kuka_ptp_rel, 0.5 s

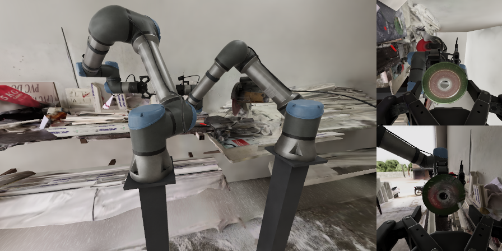R joints -45 -137 -90 47 130 -1, 525 274 271, 9 100 0, 100 -9 0, 87. L joints -53 -122 -80 -158 42 89, 524 290 292, -9 -100 0, 0 0 100, 85. Camera -453 258 312, 94 -18 -29, -19 -98 -1

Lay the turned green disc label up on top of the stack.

R: PTP_REL {A1 0.92, A2 -0.17, A3 1.95, A4 -1.74, A5 -0.92, A6 0.00}
R: GRIP(87.5)
L: GRIP(75.3)
